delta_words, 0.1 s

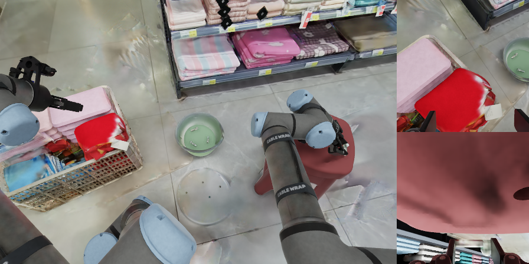R 546 727 344, 75 62 -25, 31 1 95, 44. L -422 567 423, 14 88 46, 96 0 -28, 87. Camera 1171, 0 87 49, 100 0 0

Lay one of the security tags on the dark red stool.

R down 11 tipaway 0 close 40
